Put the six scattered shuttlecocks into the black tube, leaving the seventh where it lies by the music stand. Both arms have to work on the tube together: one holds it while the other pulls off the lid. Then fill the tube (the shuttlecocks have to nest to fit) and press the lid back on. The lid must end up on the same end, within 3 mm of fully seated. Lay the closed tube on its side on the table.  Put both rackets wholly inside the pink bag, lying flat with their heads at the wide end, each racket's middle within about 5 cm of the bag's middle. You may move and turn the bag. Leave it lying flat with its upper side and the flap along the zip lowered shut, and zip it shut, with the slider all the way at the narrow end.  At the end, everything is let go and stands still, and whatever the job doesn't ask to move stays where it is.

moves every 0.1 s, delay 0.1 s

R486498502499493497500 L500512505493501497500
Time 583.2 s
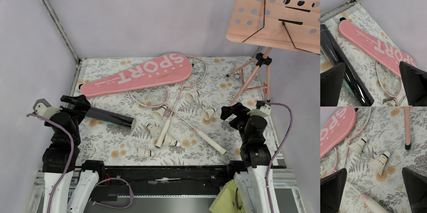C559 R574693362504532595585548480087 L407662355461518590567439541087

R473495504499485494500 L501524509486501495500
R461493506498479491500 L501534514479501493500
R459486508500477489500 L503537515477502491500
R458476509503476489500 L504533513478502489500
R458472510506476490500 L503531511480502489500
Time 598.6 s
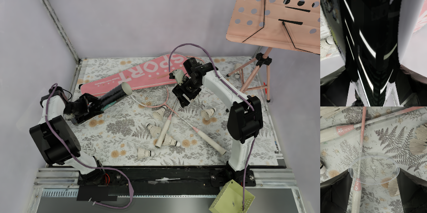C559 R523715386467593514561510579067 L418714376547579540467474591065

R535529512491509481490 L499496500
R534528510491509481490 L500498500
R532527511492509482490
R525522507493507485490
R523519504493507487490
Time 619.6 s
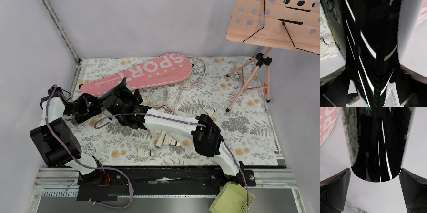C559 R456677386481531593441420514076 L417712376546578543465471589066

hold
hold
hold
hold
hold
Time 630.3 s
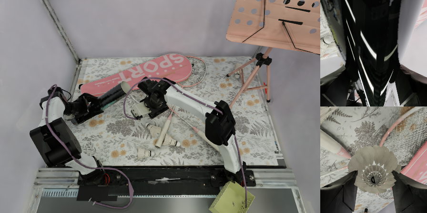C559 R486714378477594524450468580048 L417713376546578543465471589066

R493468507510529516490
R494466509510529517490
R494464509511529519490
R494463509510529520490
R494463509510529521490
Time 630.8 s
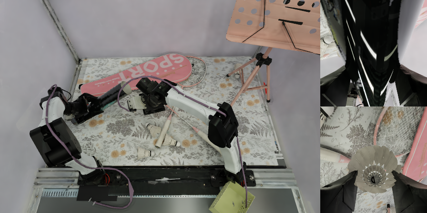C559 R484709380474590536481459589048 L417713376546578543465471589066

R493462510509529522490
R493463510509528523490
R493463509508527524490
R493463509508526525490
R492462509508526526490
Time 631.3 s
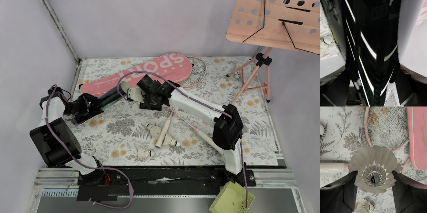C559 R484704382470584546512455589048 L417713376546578543465471589066

R492461509507525527490
R491461510507525528490
R491460510507525528490
R492460510508525528490
R492459510508525528490
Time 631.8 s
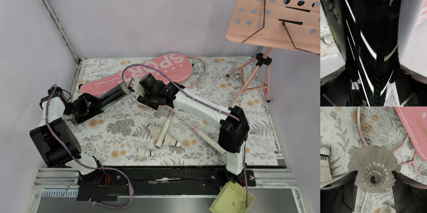C559 R482698383465576555544461581048 L417713376546578543465471589066

R492459510508525529490
R492458510507525530490
R492458511507525530490
R493457510507524531490
R493457510507523531490
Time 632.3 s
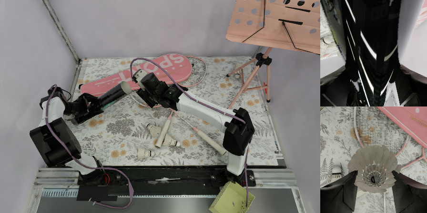C559 R481693385463566565570474566048 L417713376546578543465471589066

R494457509506522532490
R494455510506522533490
R494455510506521534490
R494455510505520534490
R494455509505519535490
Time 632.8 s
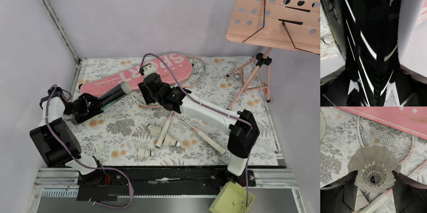C559 R480688386461555573588499547048 L417713376546578543465471589066

R495454509505518535490
R496454509505518536490
R496453509505517536490
R496452510505517536490
R497452510505517536490
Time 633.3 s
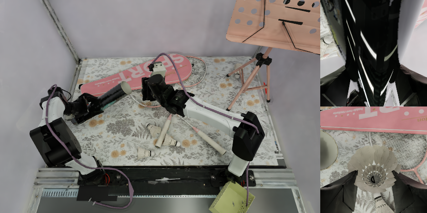C559 R478684387458546578591525534048 L417713376546578543465471589066

R498452509505517537490
R499452508505517537490
R499451508505517537490
R498450507505517537490
R498451506505517537490
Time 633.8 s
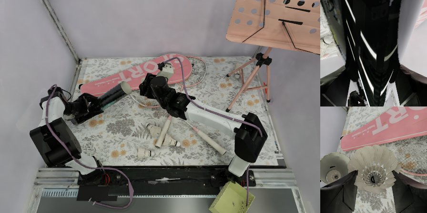C559 R476678389459533585581556517048 L417713376546578543465471589066

R498453505504517537490
R488466502504515532490
R480477500505513526490
R478487500504510520490
R477499502503508513490
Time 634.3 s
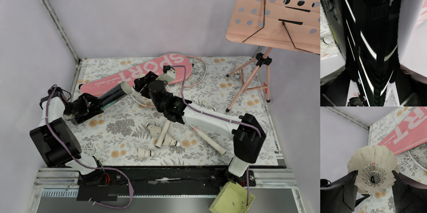C559 R471673387461522589565576510048 L417713376546578543465471589066

R482499504503507510490
R485493504504506509490
R486490503504505508490
R491487503504505507490
R492486503504505506490
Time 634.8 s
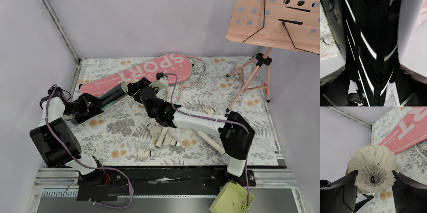C559 R464679387462521590561579507048 L417713376546578543465471589066

R493486503504505506490
R492487503504504506490
R491488503504504506490
R491488503504504506490
R492488503503504505490
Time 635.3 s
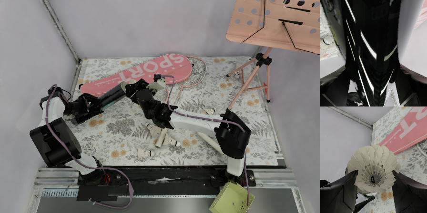C559 R462680386463520591561579507048 L417713376546578543466471589066

R494487503503504505490
R497485503503504505490
R499484504503504505490
R499484504503504505490
R499484504503504505528
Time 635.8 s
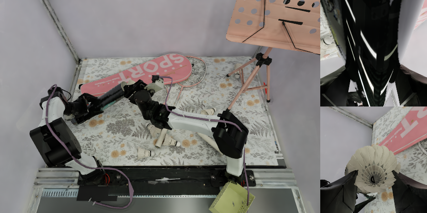C559 R460681386463520591561579508048 L417713376546578543466471589066

R499484504503504505528
R500485503503504505526
R498488501502502505500
R499492500502501504500
R498493500501500503500 L498501500
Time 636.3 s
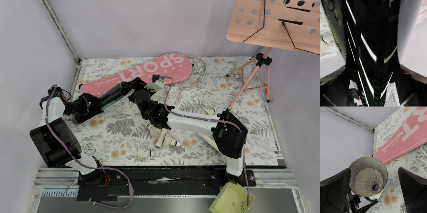C559 R460679387466517592559580507075 L418712377547577543465472589066

R499494500 L498501500
R499495500 L498502500
R499495500 L498502500
R499495500 L498502500
R499495500 L498502500
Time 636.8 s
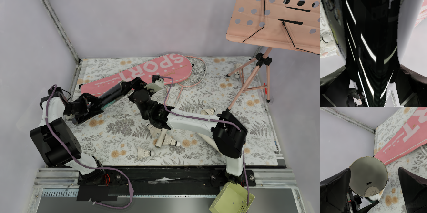C559 R460679387466517592559580507075 L418712377548577543465472589066

R499495500 L499502500
R499496500 L498502500
R499496500 L498502500
R501503499
R502509499499499496500
R502510498499499496500 L501498501
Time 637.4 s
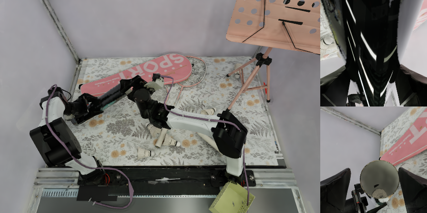C559 R459675387465513593555583508075 L417713376546578542465472589066

R502510498499500496500 L501498501
R502510499499500496500 L501498501
R502509499499500496500 L501498501
R514502494499500496500 L501498501
R526494488499500496500 L500498501
R528490487 L500498501
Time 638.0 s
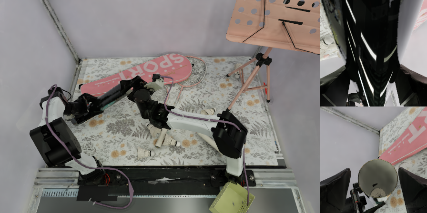C559 R460677387465515592557582508075 L417713376546578542465472589066

R532479484500497495500 L501498500
R533478481500495492500
R528497481498491484500
R520513484496489478500
R513525488495488475500
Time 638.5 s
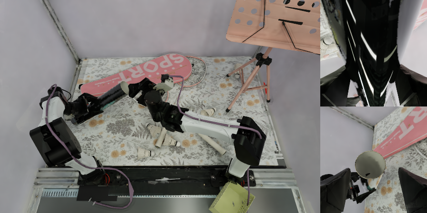C559 R470672379461520590563577510075 L417713377546578543465472589066

R510534490494488472500
R510532489495487472500
R510527489496487473500
R510522490496486475500
R509519491496486476500
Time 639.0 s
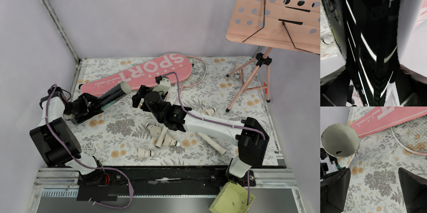C559 R473685374457540581583554517075 L417712377546578543465471589066

R508517492496485477500
R507519491495485477500
R507524491494484477500
R507529491493484476500
R508532491492483477500
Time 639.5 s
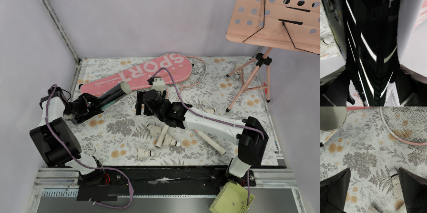C559 R475694369456558569590530532075 L417712377546578543465471589066

R508531491492483477500
R508529490492482478500
R508528490492482479500
R508528489491481480494
R509529490490481480494
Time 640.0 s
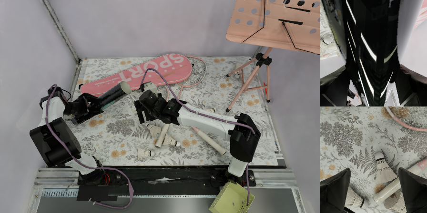C559 R477704365460573555587512548075 L417712377546578543465471589066

R509527491490482482492
R508523491491484484500
R508519492492486487500
R505511496495490491500
R504509498496492493500
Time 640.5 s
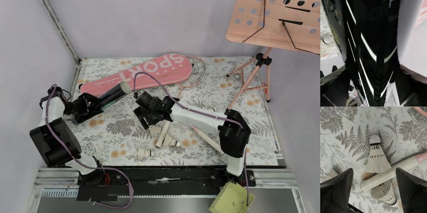C559 R480715360467587537576501565067 L417712377546578543465471589066

R503507500496494494500
R503508501496494494500
R503509501496494494500
R504509500496495494500
R503509500496495494500
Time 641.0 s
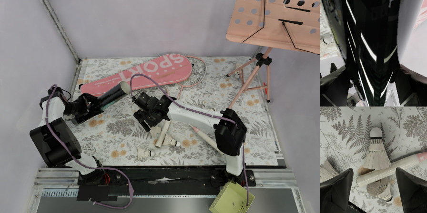C559 R480718358470590531571499570067 L417712376546578543465471589066

R502506501497496495500
R501503503498498497500
R501501504
R501499504
R500499505
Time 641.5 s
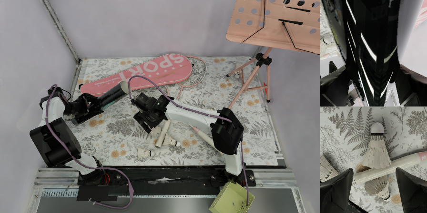C559 R481720357473592528568498573067 L417712376546578543465472589066

R500499505
R500499505
R500501503
hold
hold
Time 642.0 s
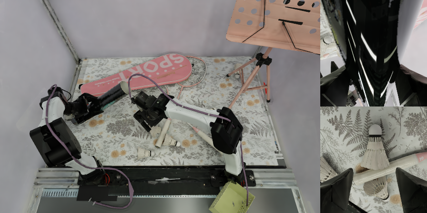C559 R481720358473592528568498573067 L417712376546578543465472589066

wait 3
R499514501
R498529503501502500500
R498534503
R498542504
R496541506
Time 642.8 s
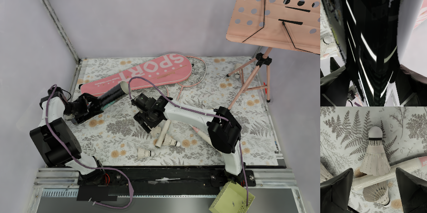C559 R481725358474593527568498573067 L417712376546578543465472589066

R496537505
R499534503501502502500
R505526498
R507519495
R506512496
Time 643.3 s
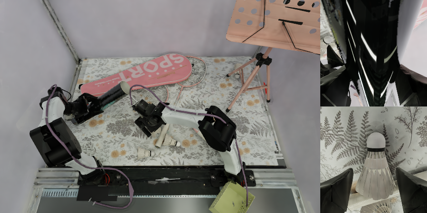C559 R481738358475593527568498573067 L417712376546578543465472589066

R503505498502502502500
R499498500502502503500
R499497501502502503500
R501497500502502502500
R501497499502502502500
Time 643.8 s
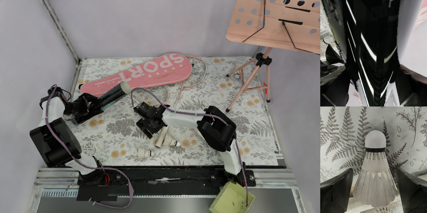C559 R482740358475593527569498573067 L417712376546578543465472589066

R502497499501502501461
R501495500501502501461
R500496500501501501472
R500496500501500501476
R500496500501500500476
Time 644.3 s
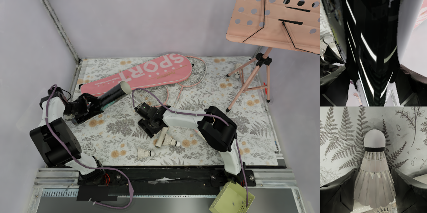C559 R482741358474593527570498572052 L417712376546578543465472589066

R499496501501500500476
R498482501
R496467501
R499444499
R500427497
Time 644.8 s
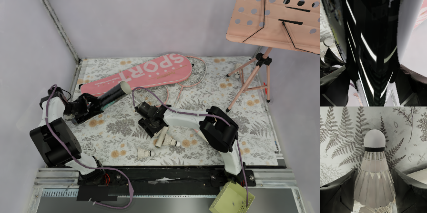C559 R482737358475593528570498571052 L417712376546578543465472589066

R504443496
R507468494
R509495493497500495490
R508508493496499494490
R504508495497499496490
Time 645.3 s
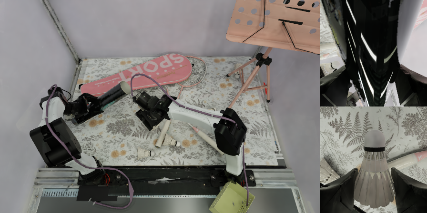C559 R482718358471591530571499571052 L417712376546578543465472589066

R501507497498499497490
R499505499
R497505500
R497504501
R498502501
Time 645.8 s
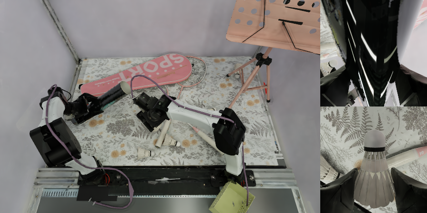C559 R483720357475593528570498571052 L417712376546578543465472589066

R498500501
R498499501
R498498501
R498499501
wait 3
R503492510505494498490
R507485520509488496490
R511478529513482493490
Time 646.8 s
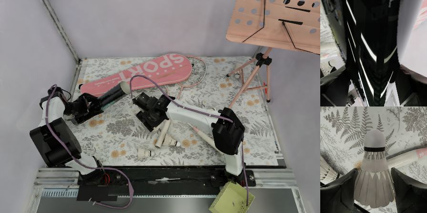C559 R482719358473592529567496574052 L417712376546578543465472589066

R515476534515479491490
R521476537515479489490
R523477537516478488490
R523476536516478487490
R522475534516477487490
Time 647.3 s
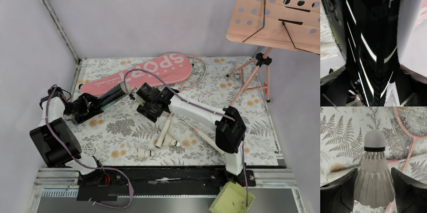C559 R484710370472588538546477586052 L417712376546578543465472589066

R521473534516477488490
R521472535516477488490
R519470533517477488490
R516467531517477488490
R511465526518477488490
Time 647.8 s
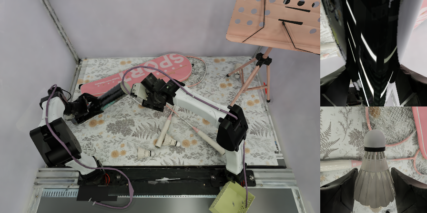C559 R488701382470584546518458589052 L417712376546578543465472589066

R508463523518478488490
R504462519517479488490
R501461516517479488490
R497460513517480487490
R494465509517480485490
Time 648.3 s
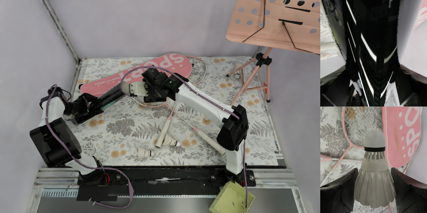C559 R486689388466578553492441581052 L417712376546578543465472589066

R489467504517481484490
R484471499516481482490
R481473496516482482490
R481472496516482482490
R481473497516483482490
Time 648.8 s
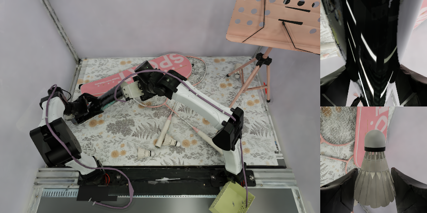C559 R478675389463570561465429561052 L417712376546578543465472589066

R480473497517484482490
R474490496513488484490
R472506495509492487490
R476516496505496490490
R482521498502499492490
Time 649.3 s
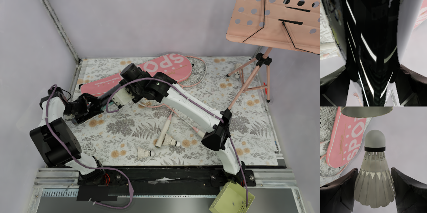C559 R464670386461565565444427540052 L417712376546578543465472589066

R487515500502501495490
R490508500502502498490
R492506499
R496505499
R497504500
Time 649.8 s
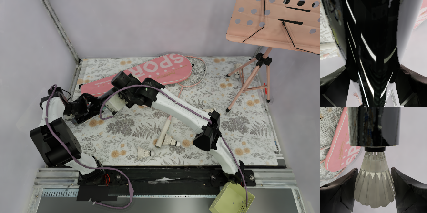C559 R458675385462566565441429538052 L417712376546578543465472589066

R497504501
R496504501
R496506500
R497508499
R498507499
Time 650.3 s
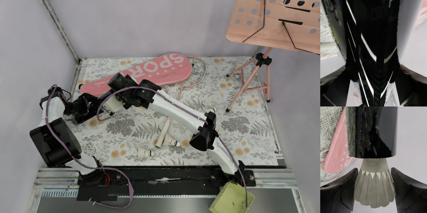C559 R455676385462566565441428537052 L417712376546578543465472589066

R501504500
R503502500500503500490
R504500501500503500490
R504500501500503500490
R504500501500503500525
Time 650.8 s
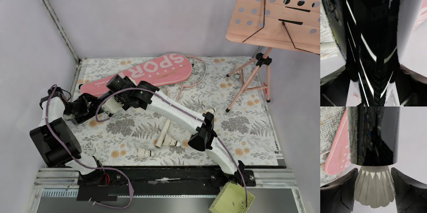C559 R454677384462566565441429538052 L417712376546578543465472589066

R503501500500503500525
R502502500500502500523
R501502500
hold
hold
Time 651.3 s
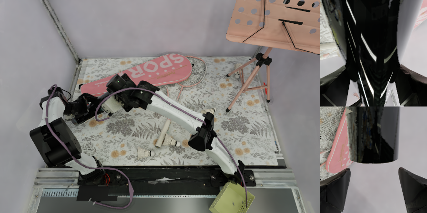C559 R455677385464565566442428539076 L417712376546578543465472589066

R500502500
hold
hold
hold
R499497500
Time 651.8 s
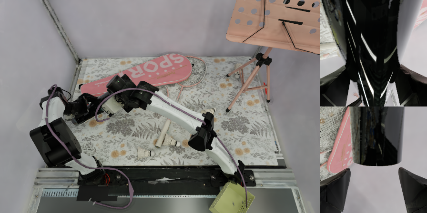C559 R455678385465566566441429540076 L417712376546578543465472589066

R499496500
R499496500
R500496500
R500497500
R500497500
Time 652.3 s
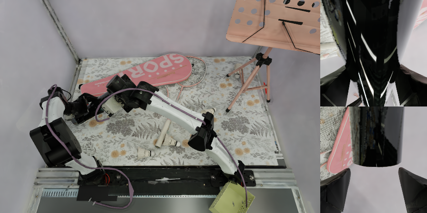C559 R455678385464566566442429539076 L417712376546578543465472589066

R501497499
R501497499
R501497499
R501496499
R501496499
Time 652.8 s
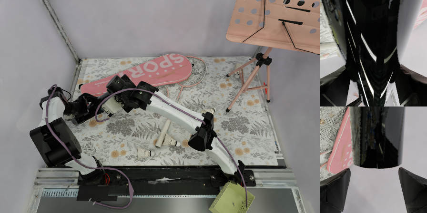C559 R455679385464566566442429539076 L417712376546578543465472589066

R501496499
R512485496
R523473493
R533468486498500501500
R538465480495501503500
R529478481495501502500
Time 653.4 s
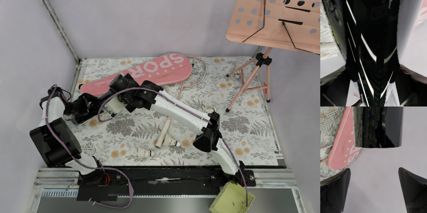C559 R460673382464566566442429539076 L417712376546578543465472589066

R521505476488503501500
R512530472483505500500
R507541472481505499500
R506544467479507500500
R506538463478508503500
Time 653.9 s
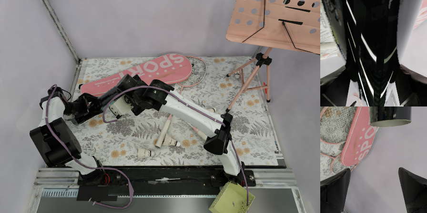C559 R467673375465572560446432549076 L417712376546578543465472589066

R506530466481508504500
R508529464480509504500
R508531463479510503500
R507530466481509502500
R507533464480510501500
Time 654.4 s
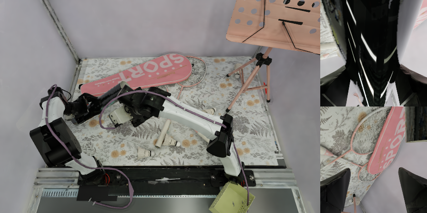C559 R469684363467581548453442566076 L417712376546578543465472589066

R508534462479512500500
R508529466481511500500
R508530464481512499500
R509533462480513498500
R509529466482512497500
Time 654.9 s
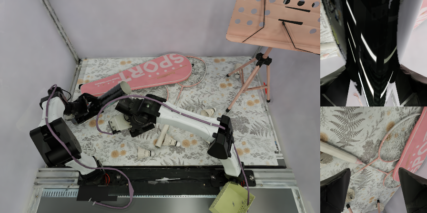C559 R470696351471589534463457582076 L417712376546578543465472589066

R510530464481513496495
R510532463480514496495
R510532466482513495500
R510535464481513493495
R508532466482513493500
